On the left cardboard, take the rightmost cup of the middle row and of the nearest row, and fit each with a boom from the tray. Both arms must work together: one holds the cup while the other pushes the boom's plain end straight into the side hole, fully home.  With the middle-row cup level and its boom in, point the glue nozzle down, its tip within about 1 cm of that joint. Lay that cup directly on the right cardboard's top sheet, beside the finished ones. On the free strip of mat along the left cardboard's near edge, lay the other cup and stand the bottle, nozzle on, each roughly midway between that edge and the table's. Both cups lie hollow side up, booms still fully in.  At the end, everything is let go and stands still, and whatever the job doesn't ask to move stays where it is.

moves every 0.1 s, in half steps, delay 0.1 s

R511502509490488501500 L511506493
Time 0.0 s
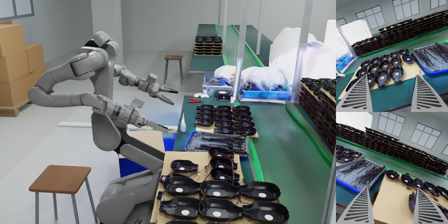C521 R500671625593537492504470405119e341633663 L512670753593537492480529406119e378608819

R522504516480476502500 L525510486498500502500
R528504519474470502493 L533512485496500504495
R530504521474470502494 L537508484498498502495
R530506521474470504493 L537508484498498502494
R530506519472470505500 L538504482498500502500
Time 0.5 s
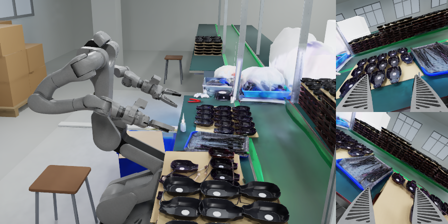C521 R505672630592539505524454414112e344642650 L517673749591540491480526406113e385616819

R532502519472470503494 L537506484
R532502519474470502500 L537506484498500502500
R530504519474470502494 L537508484498498502495
R530504517472470503500 L537506486498498502495
R532502517472470501494 L539504486498500502494
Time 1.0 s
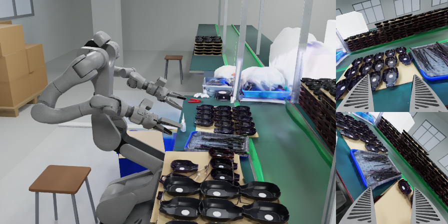C521 R511674635587546519546439436103e354651630 L525677745590543491479523405107e396627819

R532498519472470501500e561524426 L537504486498500502500
R532500519474470501495 L537506484
R534498517474470501500 L537508484498498502500
R532500517472470503494 L537506486498498502494e534550475
R532498519472468503495 L539504488498498502494e529552471
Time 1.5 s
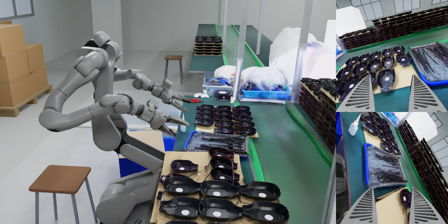C521 R517676639580552529560430461095e366655614 L531680740588546490478521405103e405635816

R532498521474468501494 L537506484496498502495
R532500521474470501500 L536506480496498502500
R530504523472470503494 L537508484496498502500
R534504523472470501495 L537506486496498502500
R536502521470472501492 L535508485498500504494e527542463
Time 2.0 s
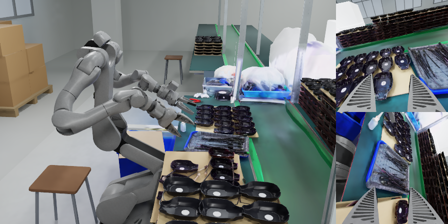C521 R525678645569563536568427498084e388653595 L540683736587548489479517404095e414646810

R538504520470472501494 L535510485498500504494e524544459
R544502518470474499492e597444438 L534510481496500502494
R544502518468474497494e597438444 L534508481496498502500
R547498512467476495491 L534508481496498502495
R553492509467476495494 L534508483496498504500
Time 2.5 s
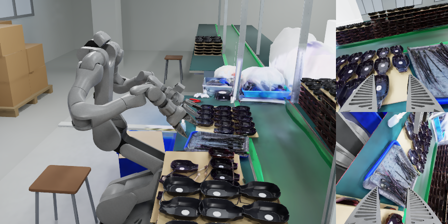C521 R530683652559573535567432530072e408644583 L547686732586551489479515403086e420653803

R553488513467476495492 L533512483
R558482517469476493495e601484508 L533510483498500504500
R556486523471474495491e598482515 L533512487496498504500e527520467
R558484517469476495494 L533514485496498504500e527520467
R556486521471476495491 L530518479496500504495
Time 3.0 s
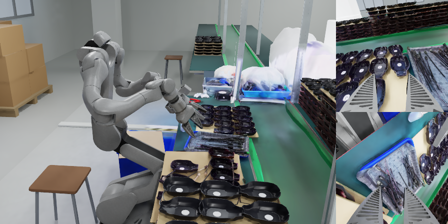C521 R540687657551583525556447563056e433640584 L556690728583554489479511403083e430658796

R551494529472474497494e589480532 L530516481496500504495
R549504529472474501490e592470533 L531516483497498506500
R558496523472474501494 L528518481497498506500
R557506529472474505490 L528520481495498507500
R557514531473476509493e599440549 L527522483495498507500
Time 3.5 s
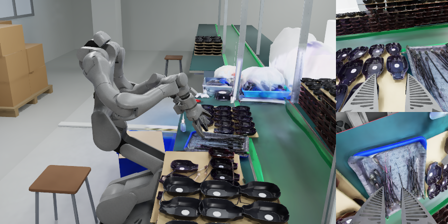C521 R549692664543589514540467586040e454636594 L563695724581558488480508402077e437660790

R563508532475476508488 L526520479495500507500
R564510534477474510492 L526520477495500507500
R535508527487484507500 L517512484
R528508523488488505493e546456542 L512510483496500504500
R524522522487486509493e547450546 L514514483
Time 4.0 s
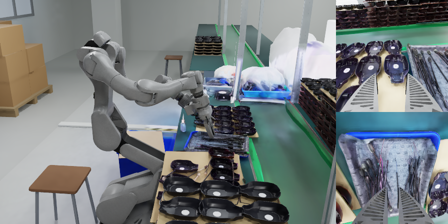C521 R560699670533594504526487596025e473626609 L568699721578561488482504402077e442661786

R538508520488486505500 L515514485496500504500
R526498516494490503500 L511504491
R513508513496492502494 L509502491
R513514509496492504494e520468524 L509506491498500502500
R511516509494492505500e521462526 L509506491
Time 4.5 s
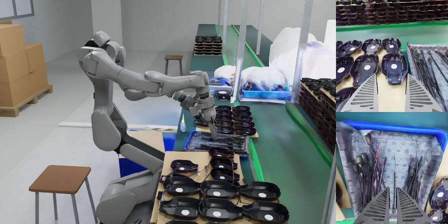C521 R564704673527596500518495598015e480619618 L571702719577563487482502402077e445661784

R521496508496494500500 L509502491
R513498509 L505504491498502502500
R507506505498496502500 L505502493
R506508503e510480519 L506502495
R506506503496496502500e510478519 L503502494498500502500
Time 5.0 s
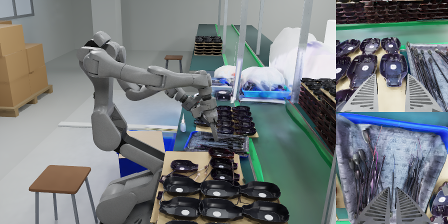C521 R566706674525597498514498599014e483615624 L572703718576564487482501402077e447661783

R513496507 L505502493
R509498507498496500500 L503502494
hold
hold
hold
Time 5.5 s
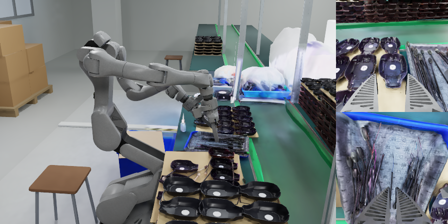C521 R567707675524597497512500599014e485613628 L573704717575564486482501402077e448661782

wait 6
R498510498500502500500 L502510498
R498518496500506500500 L504518496498498500500
R498524496502506502500 L506518497
R496518496 L504512500
R496516498500502500500 L502512500
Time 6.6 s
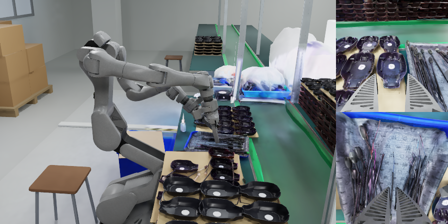C521 R568709675524597497514500599014e484614628 L574707716575564486482500402077e448661782

R496516500 L504512502
R496516500500504500500e502492500 L504512502
R498512500e504488500 L502508504
R505500506 L504506504
R502504504 L506508503
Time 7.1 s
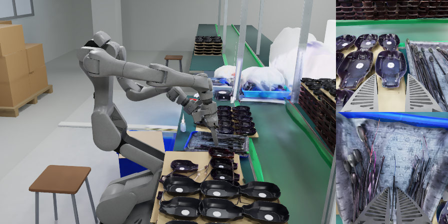C521 R567712674524597496515500599014e484613627 L574709716575565486482499402077e448661781

R500506502 L504508502
R500506502 L504504502
R500506500
R498504500
R498504500
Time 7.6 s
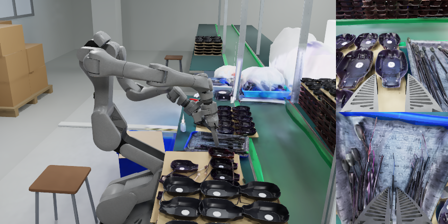C521 R568713674524597497515500599014e484613628 L575710716575565486483499402077e449661781

R498504500500500502486 L500498500500500498460
R498504500500502502486 L500498500500498500460
R496504502 L500500502500498500460
R494502503 L500502504502500500460
R496502502 L500500504502500500460
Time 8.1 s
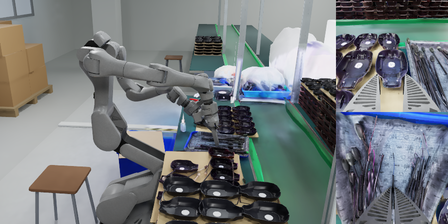C521 R568713674524597496515500599003e484613628 L575710715575564486483499401064e448661781

R496502502
R496502502
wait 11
R498478502 L498476502
R498454502 L496452504
R506434503500498498497 L496436500500502498490
R511430505500496496497 L494436499
